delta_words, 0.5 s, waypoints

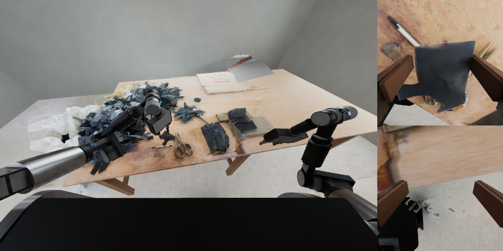R 479 554 344, -1 97 24, 100 2 -1, 74. L -163 559 420, 0 100 0, 58 0 82, 63. Base. Camera 656, 0 75 66, 100 0 0

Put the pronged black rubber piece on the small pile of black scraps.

R right 0 L right 0 ccw 1 close 40 B522488471
